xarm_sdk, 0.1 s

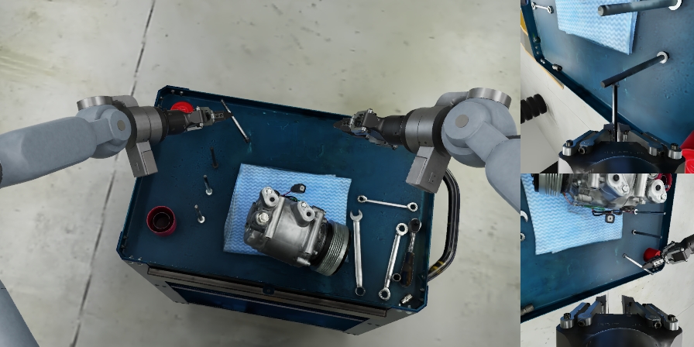R 570 -79 205, 27 58 -77, 0 80 61, 21. L 616 149 71, 50 -64 -58, 0 68 -74, 7. Camera 129 -8 1160, 32 6 -94, 18 -98 0
right.set_servo_cartesian([569.6, -79.4, 204.5, 141.6, 12.4, 170.4])
right.set_gripper_position(174)
left.set_servo_cartesian([615.6, 148.9, 71.5, -128.4, 20.1, -156.9])
left.set_gripper_position(56)

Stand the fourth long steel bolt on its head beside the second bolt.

right.set_servo_cartesian([569.5, -79.5, 204.4, 141.6, 12.5, 170.4])
right.set_gripper_position(180)
left.set_servo_cartesian([614.5, 156.1, 79.5, -128.4, 27.3, -162.9])
left.set_gripper_position(0)
